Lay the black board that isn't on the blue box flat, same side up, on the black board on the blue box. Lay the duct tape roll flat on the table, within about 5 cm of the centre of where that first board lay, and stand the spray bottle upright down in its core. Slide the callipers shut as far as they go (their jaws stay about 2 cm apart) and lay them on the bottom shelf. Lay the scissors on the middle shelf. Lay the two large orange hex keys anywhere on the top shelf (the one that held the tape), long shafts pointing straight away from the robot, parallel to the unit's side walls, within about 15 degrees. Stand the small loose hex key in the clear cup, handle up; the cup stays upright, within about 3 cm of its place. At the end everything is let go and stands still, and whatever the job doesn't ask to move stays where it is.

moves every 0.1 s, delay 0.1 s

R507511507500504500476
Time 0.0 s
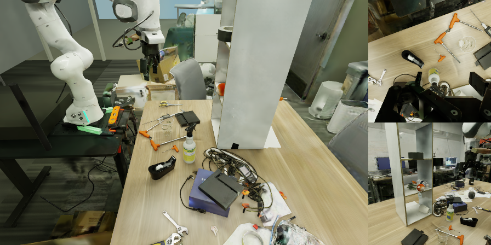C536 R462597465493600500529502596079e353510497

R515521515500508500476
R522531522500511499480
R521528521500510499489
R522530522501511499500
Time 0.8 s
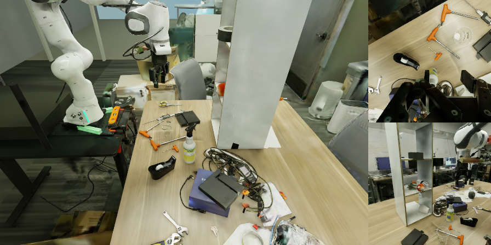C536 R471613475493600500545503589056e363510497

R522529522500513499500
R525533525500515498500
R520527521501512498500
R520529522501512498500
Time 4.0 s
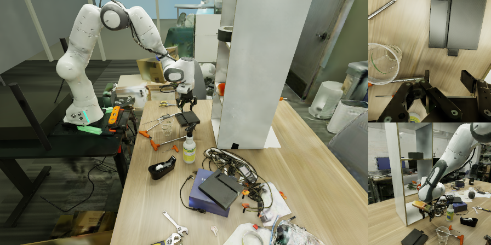C536 R504683526498600501593501537056e420538509

R519523513499505499500
R518520511499504498500
R516517510499504498500
R514515509499503499500
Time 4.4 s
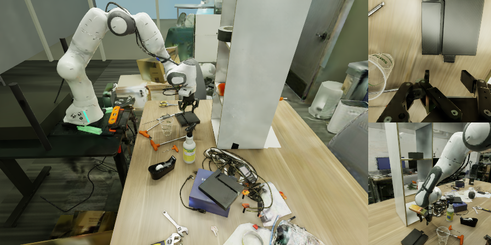C536 R507690530499600501594501534056e424545512

R513512507499503499500
R512510506499503499500
R511509505499503499500
R510508505499503499500
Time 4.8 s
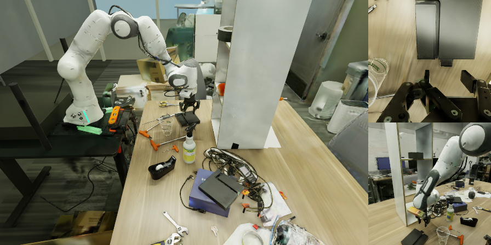C536 R508693532499600501594501533056e426548514

R510508505499503499500
R509506504
R508504502
R507502501
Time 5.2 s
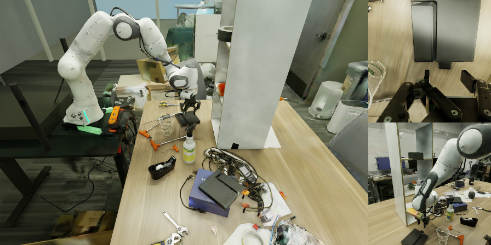C536 R509696534499600500595501532056e427550515

R506501500
R505500500
R503500500
hold
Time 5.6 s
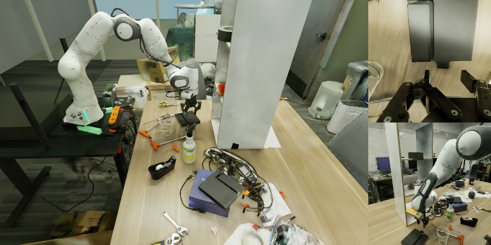C536 R511696534500600500595500531056e427551515

hold
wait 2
R503514497
R506528494
R507529494
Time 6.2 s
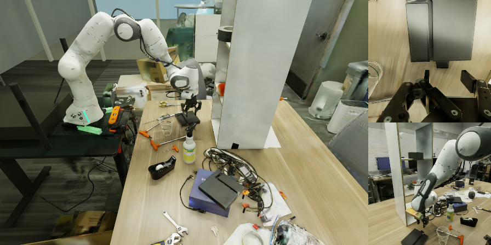C536 R511697534499600500595501530056e428552516

R509534493
R510533493
R511530494
R511523495
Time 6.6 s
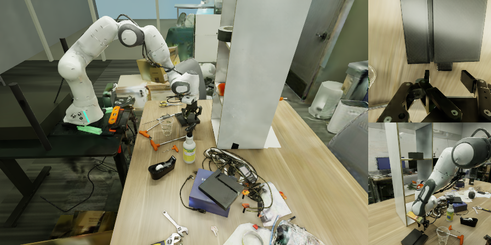C536 R512706532499600499596501529056e431559516

R508519498
R506516500
R504513502
R503512503
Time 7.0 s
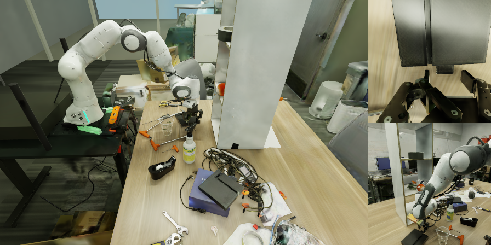C536 R514712531499600498596501529056e433564516

R502510504
R501509505
R501509507
R500508508
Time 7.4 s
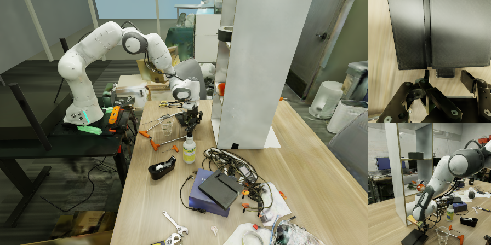C536 R514716531499600498596501529056e434567517

R501505507
R501503505
R501501503
R501500503
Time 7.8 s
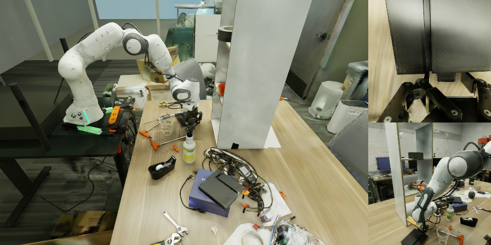C536 R513717532499600499596501529056e434568517

R501500503
R501500503
R500500502
hold
hold
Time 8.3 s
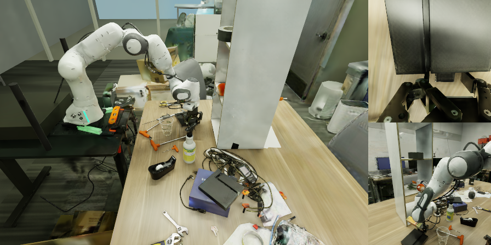C536 R514717533500600499595501530056e435568517

hold
hold
hold
hold
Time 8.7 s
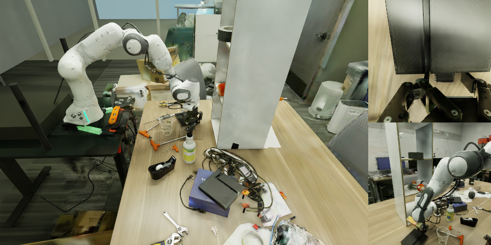C536 R514717533500600500595500530056e435569517

hold
hold
R499500500500500500460
R499501501500501500460
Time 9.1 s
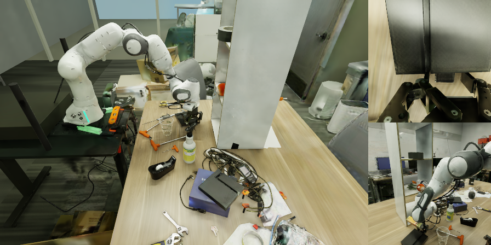C536 R514717533499600500595500530053e435569517

R499501501500501500460
R499501501500501500460
R503478494500501500465
R506455488500501500465
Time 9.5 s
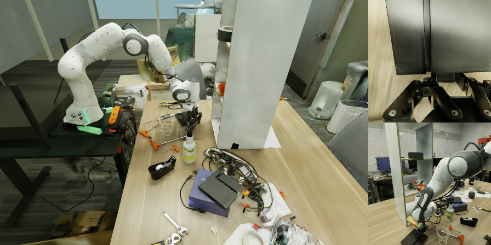C536 R514717533500600500595500530035e435568516

R509434479500498500465
R508417472500495501490
R499431477500496502490
R493431473499491503490
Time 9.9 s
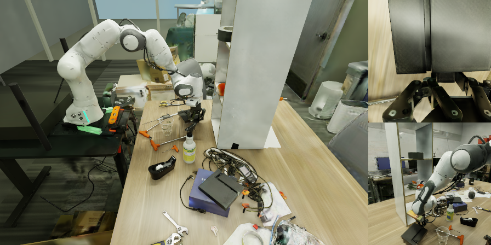C536 R520704528502600501595498532035e433562513

R488432471499485503490
R487430465499479504490
R488425459499475503490
R488425455498473503490
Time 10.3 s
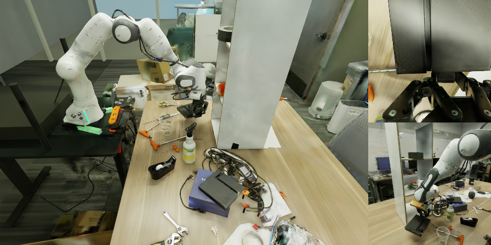C536 R523685519502600502588498548035e427549507

R487427454498472503490
R486432456498472503490
R485437458498471503490
R485443459498471502490
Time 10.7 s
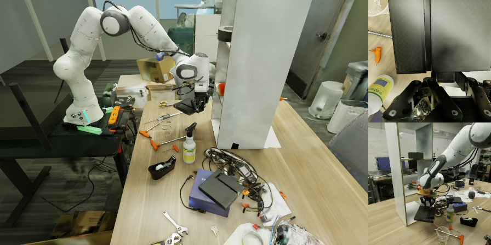C536 R524668507501600502574498567035e422541500

R486447459497471502490
R486451459497471502490
R486454459497471503490
R487457459497471503490
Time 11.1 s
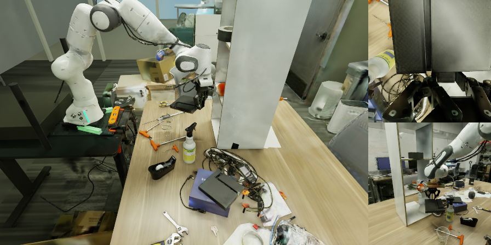C536 R524654495501600502551497586035e417535494

R489460459497472503490
R490464459497472502490
R490468459497472502490
R490472460497472502490
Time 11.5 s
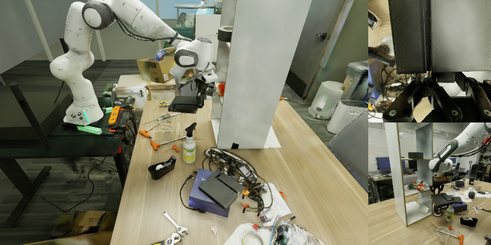C536 R523645484500600502525498597035e413532489

R490475460497472503490
R489479461497471503490
R489482461496471503490
R489487461496472502490
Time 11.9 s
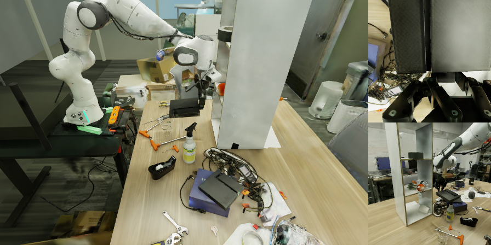C536 R522640472500600502497498600035e412531485

R489490461496472503490
R489495462497472503490
R489498462497472503490
R492502462497472503490
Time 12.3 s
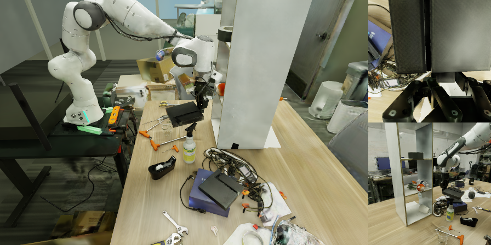C536 R520639462500600501469499595035e411531482

R493505462497472503490
R495507463497472502490
R497508463497472502490
R498508463497472502490
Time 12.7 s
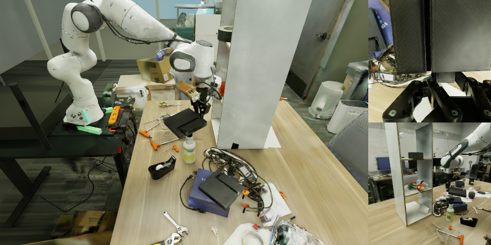C536 R518642450499600500440499580035e411533477

R500509463497472502490
R502510463497472501490
R503510464498471501490
R505511464498471501490
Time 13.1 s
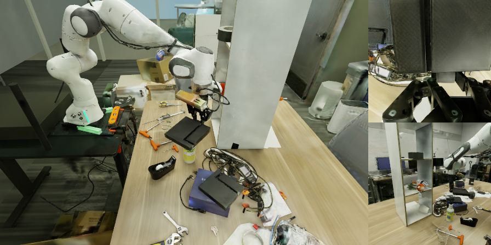C536 R518646441499600500420499560035e412536472

R506511463498472501490
R507512463497472501490
R507512464497472501490
R507513465497472501490
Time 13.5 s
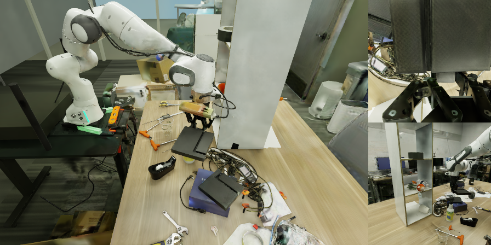C536 R519651432499600499406500535035e414541467

R508513465498472501490
R509513465498472501490
R509513464498472501490
R509514464498472501490
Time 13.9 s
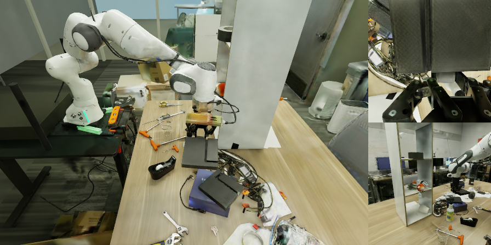C536 R520655424500600499401500511035e415546463

R509514465498472501490
R509515465499472501490
R510515466499472502490
R510515466499472502490
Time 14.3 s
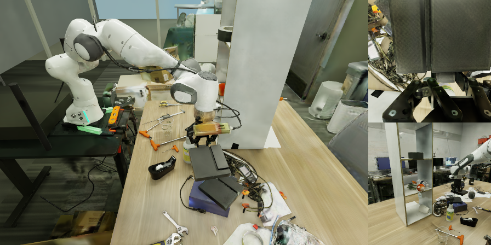C536 R522661414501600500402501479035e417554457

R511516466498472502490
R512515468498474501490
R511513471498477501490
R510511475499480501490
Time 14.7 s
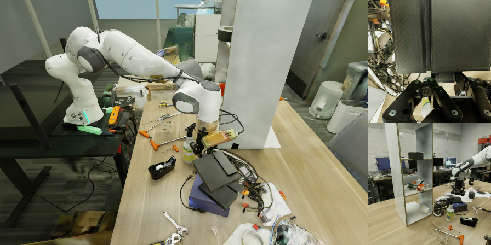C536 R524667406501600501412502453035e420563453

R508505482498487501490
R507503484498489501490
R506502486498490502490
R505501488498490502490
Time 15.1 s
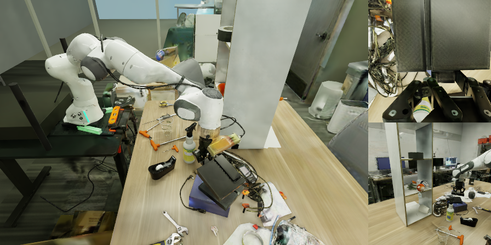C536 R526670402502600502418502443035e421570452

R505502488498491502490
R505502488498492502490
R505502488498492502490
R505502489497493502490
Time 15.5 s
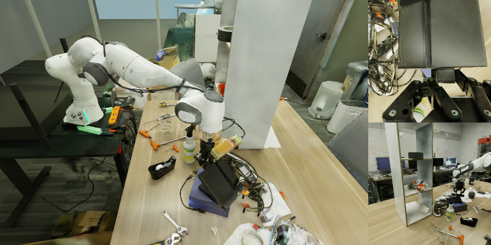C536 R526671399502600503423503436035e422575451

R504501493497495502490e504518500
R503500496497497502490e503513500
R503499499498498502490
R501498498
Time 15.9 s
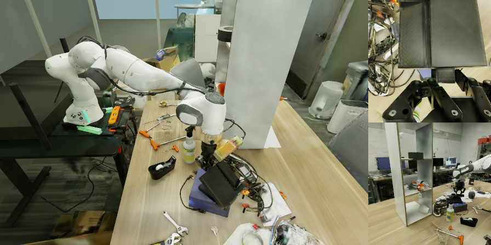C536 R527672398502600502427502432035e423579451

R500498498
R500499499
R500499499
hold
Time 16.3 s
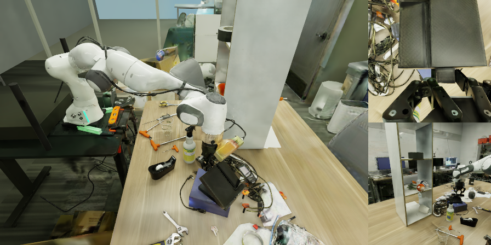C536 R527672397501600501427502432035e423580451

hold
hold
hold
hold
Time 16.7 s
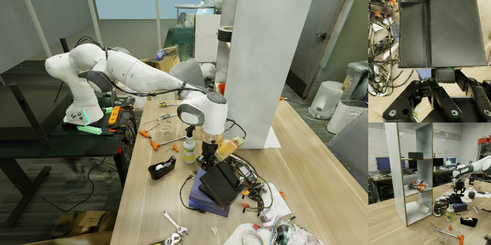C536 R528672397500600501427501432035e423581451

hold
hold
hold
hold
R498506500495501496490
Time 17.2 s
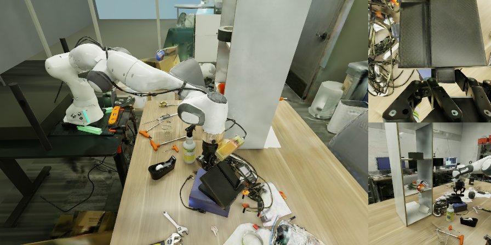C536 R528672397500600501427501432035e423580451

R498512501491501492490
R496518505487500488490
R490520509486499487490
R484519512487499488490
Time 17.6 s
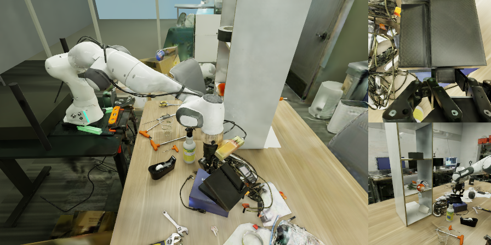C536 R533678396512599489426501433035e422577450

R481517513487499488490
R481516513488500489490
R483514512490500490490
R485510512493500492490
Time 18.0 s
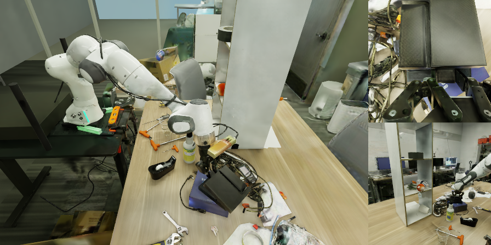C536 R532685397524594475427501432035e420571450

R486507511495500494490
R488506510496500495490
R489505509497500496490
R490505508498500497490
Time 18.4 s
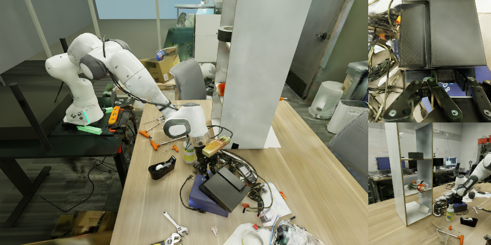C536 R532688398530591470427501432035e421570452

R490505508499500497490
R491506507499500497490
R491505507
R491505507
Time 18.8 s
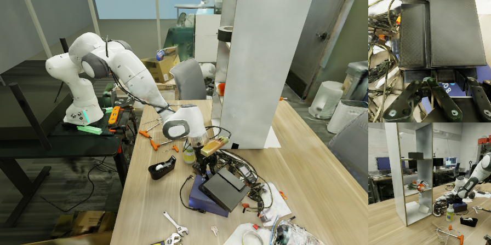C536 R532689398532589467427501432035e422570453

R491505507
R492504507
R492504507
R492503506
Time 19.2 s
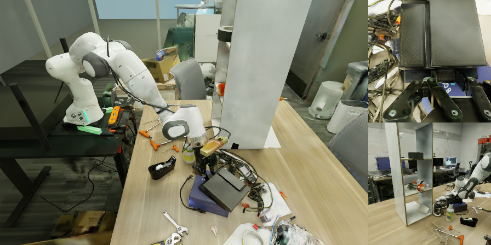C536 R532690398532589467427500432035e423570454

R492503506
R492503506
R492503506
R493501505
R495499504
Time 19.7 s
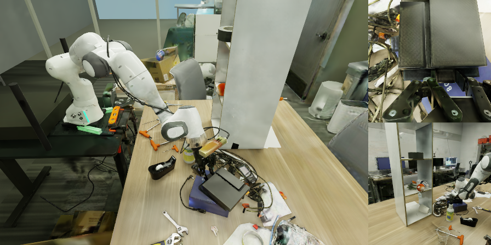C536 R531691399533589468427502432035e423570454

R496497502
R497497501
R499497499
R500497498
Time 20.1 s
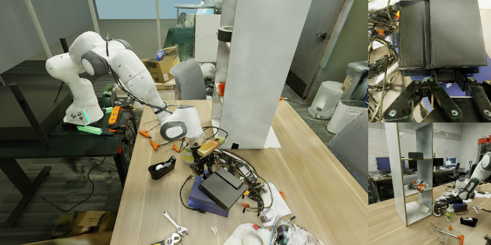C536 R529691400532589468427502432035e422569454

R501498497
R502498497
R502498497
R502498498
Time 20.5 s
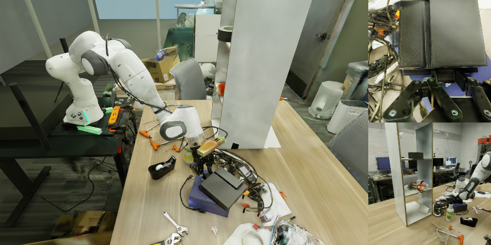C536 R529691400532589468427502432035e422568454

R502499499
R502499499
R502500500
R502500500
R502500500
R502500500
R502500500
R502500500
R502500500
R502500500500500500523
R502501500500500500523
